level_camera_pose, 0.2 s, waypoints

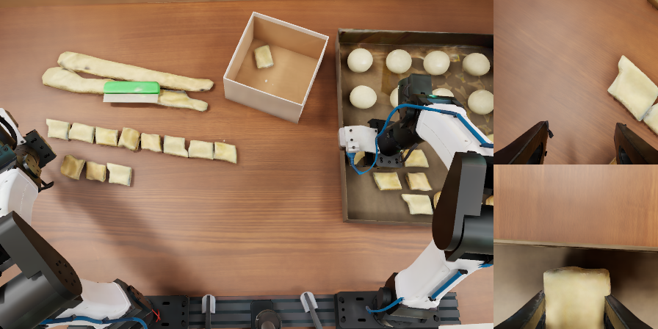R 248 887 290, -36 93 0, -3 -1 100, 37. L -469 838 290, -37 78 50, 80 0 60, 45. Camera 919, -1 96 29, 100 1 0
R562722323464593500497499600037 L383709322463578550580500560045

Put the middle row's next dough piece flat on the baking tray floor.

R562724323462593498497501600035 L383709322463579550580500560045
